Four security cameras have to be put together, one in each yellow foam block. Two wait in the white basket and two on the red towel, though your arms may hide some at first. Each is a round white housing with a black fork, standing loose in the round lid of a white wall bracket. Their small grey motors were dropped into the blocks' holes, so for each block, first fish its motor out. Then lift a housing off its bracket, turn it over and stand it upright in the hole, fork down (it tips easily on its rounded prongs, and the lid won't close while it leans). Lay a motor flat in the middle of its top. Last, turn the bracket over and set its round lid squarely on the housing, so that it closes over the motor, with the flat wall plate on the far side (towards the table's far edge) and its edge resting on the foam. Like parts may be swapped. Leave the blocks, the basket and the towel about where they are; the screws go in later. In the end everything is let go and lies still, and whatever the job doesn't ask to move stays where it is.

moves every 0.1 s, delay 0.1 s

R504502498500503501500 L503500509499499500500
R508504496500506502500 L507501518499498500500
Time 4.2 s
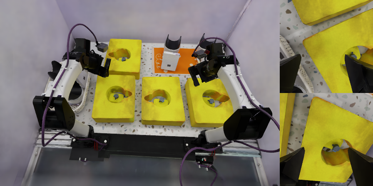C561 R585682369501591541593485533087 L445682386529581551589496455086

R514507493501510504485 L512501531499496500490
R519506492503514505485 L517496543500495500490
R518503494505514506489 L517490544502495500493
R517500495506515506482 L517489546503494500486
R517500496507516507483 L517491545503493500486
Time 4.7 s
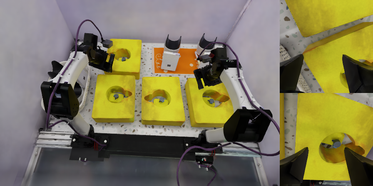C561 R591687364503593538597488522070 L450686396526584547591495459075

R518503494506517507488 L519492546503492500490
R519504493506518507487 L520495546503492500487
R518504493507518507487 L520497545502492500487
R516503495507516507491 L518496540502492500491
R515503496507515506500 L518497540503492500490
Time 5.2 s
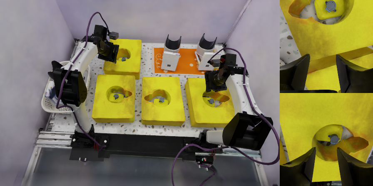C561 R599691359506592539600493501044 L457688413521584549594496465052

R514502497507515506500 L519499540503492500491
R511501499507512505500 L517498535503493500493
R509499499507511504500 L517499535504493500500
R507497501507508503500 L516500530503493500500
R506497502506507503500 L515498529504493500500
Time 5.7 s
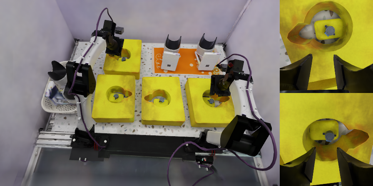C561 R604694355508591540599498485043 L464691426517584551596497472043

R504496503505505503500 L512496522504494500500
R502496504505504502500 L510496517503495500500
R500496504504503502500 L509495514503496500500
R500496504504502501500 L509493516504496500500
R500495504504502501500 L509495514504497500500
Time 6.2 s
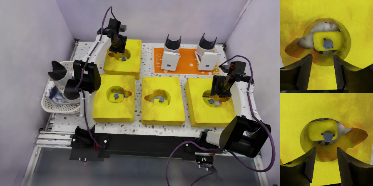C561 R605695355509591541598500480043 L467694433514583554597498477043

R500495504504501501500 L509495512503497500500
R500495503504501501500 L509495512504497500500
R500496502503501501500 L509494512504497500500
R500498501 L508494512504498500500
L508492512504498499500
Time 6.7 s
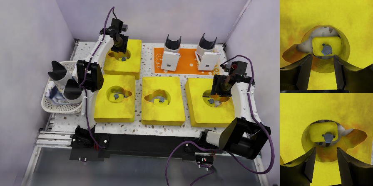C561 R605693356509589544598501479043 L469695436512583555598499480043

L507492509504499499500
L505492505503499499500
L505491504503499500500
L505491504503499500500
L505491504503499500500
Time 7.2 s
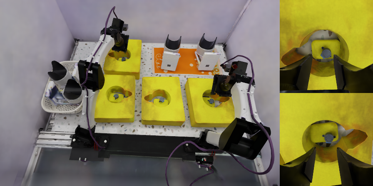C561 R605693356508589545598501479043 L470696438512582556598499481042

L505492504
L503494503
L501498502
hold
L499502500
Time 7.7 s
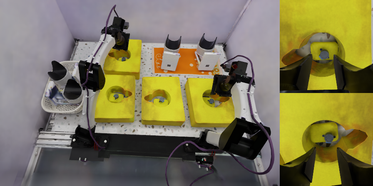C561 R605693356508589545598501479043 L471693439512580558598499481042

L499502499
hold
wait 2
R504507500498502499500 L499500499499500499504
R507514500497504498500 L499500498498500499500
R507526500497504498500 L499501496496499499500
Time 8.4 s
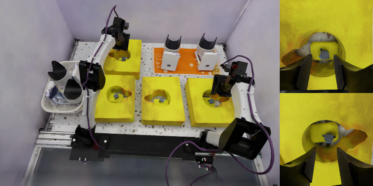C561 R605694356508589544598502479043 L471694438511581557598500481044

R506535501498503498500 L499501496494499498500
R506535502500503498500 L499504495493498498500
R507531505502502497500 L498508492492498498500
R507523508503502497500 L498511488491499498500
R507518509504502496500 L498510488492499498500
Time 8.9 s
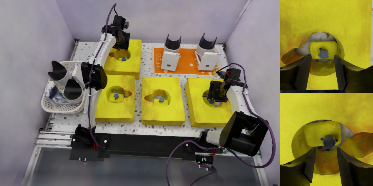C561 R605707353507591540597502477043 L472693438511583555599498483046

R507513508503502497500 L499510492494500498500
R506511507502502497500 L499511494495499498500
R506506506502502497500 L500513497496500498500
R505504505501502497500 L499515498496500498500
R505501503501501497500 L499521498496500499500
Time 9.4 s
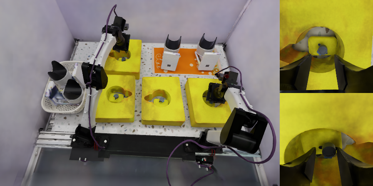C561 R605712355509590542597502477043 L472695436511585551599497484046

R504501501 L499526498496500499500
R503502500 L498532499496500499500
R503502500 L499525501498500499500
R503502500 L500511505
R502501499 L500506507501500498500
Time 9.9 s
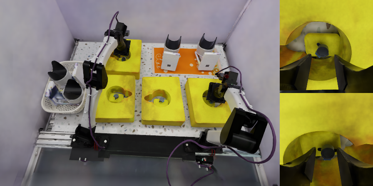C561 R606712356510590543597500476043 L471706434509589544599498484046

L500507506
L499509504499500498500
L499511503
L499512504498500498500
L499511504
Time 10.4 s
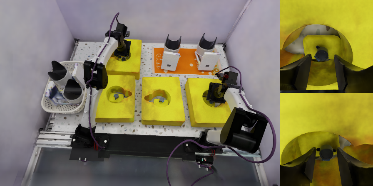C561 R607713355511590543597499476043 L472708434509589544599497484046

L499510504498500498500
L498510501497500498500
L498506501
L497505499
L497502498
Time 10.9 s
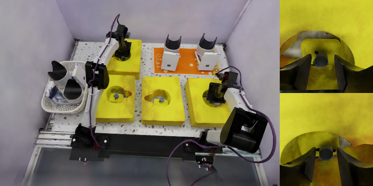C561 R607713355512590542597499475043 L472711435510590543599497484046

L497501499
L498501499
L497501500
L498502500
L498502500
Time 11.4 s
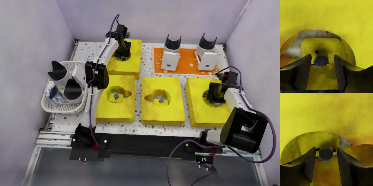C561 R607713355512590542597499475043 L472711435511590542599496484046

L499502499
hold
hold
hold
R499500500500500501460 L501499500500500501460
